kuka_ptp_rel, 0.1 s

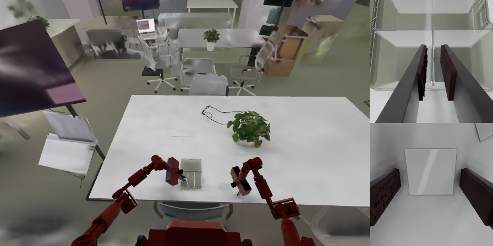R joints 152 -74 -123 -68 41 117 -84, 441 -303 12, 0 0 -100, 94 33 0, 61. L joints -136 -91 142 -71 -56 75 40, 494 56 43, 2 -55 -84, -100 -1 -1, 13. Camera -63 16 1156, 71 3 -71, 3 -100 -1

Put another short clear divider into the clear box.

R: PTP_REL {A1 0.07, A2 0.03, A3 -0.02, A4 0.17, A5 0.08, A6 -0.01, A7 -0.20}
R: GRIP(52.2)
L: PTP_REL {A1 -0.45, A2 0.15, A3 0.00, A4 -0.93, A5 -0.25, A6 0.76, A7 -0.79}
L: GRIP(13.1)
